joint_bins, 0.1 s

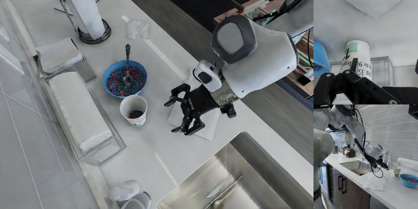R joints 51 48 -51 -114 -55 188 99, 700 81 258, 62 -26 -74, 35 94 -4, 88. Camera 837 218 739, -24 -37 -90, -83 55 0

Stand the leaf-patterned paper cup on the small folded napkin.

129 133 124 128 131 132 130 255
